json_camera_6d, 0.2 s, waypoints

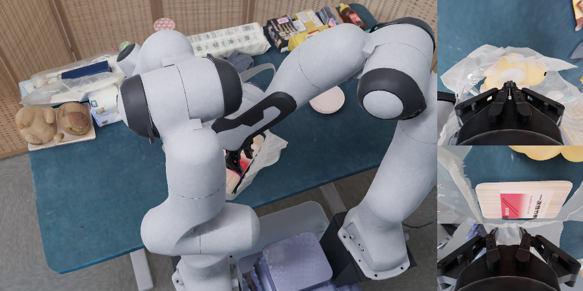R 76 50 1324, 31 64 70, 51 -74 44, 50. L -81 -71 1380, 50 54 68, 47 -83 31, 1. Camera 1254, 0 -52 -86
{"right": {"position": [0.076, 0.050, 1.324], "rotation": [-0.799, -0.220, 0.559, 0.512, -0.737, 0.442], "gripper": 0.050}, "left": {"position": [-0.081, -0.071, 1.380], "rotation": [-0.728, -0.162, 0.667, 0.467, -0.829, 0.308], "gripper": 0.001}}

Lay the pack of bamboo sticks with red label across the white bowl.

{"right": {"position": [0.081, 0.065, 1.355], "rotation": [-0.768, -0.162, 0.619, 0.512, -0.736, 0.443], "gripper": 0.050}, "left": {"position": [-0.080, -0.069, 1.385], "rotation": [-0.728, -0.168, 0.664, 0.468, -0.829, 0.304], "gripper": 0.000}}
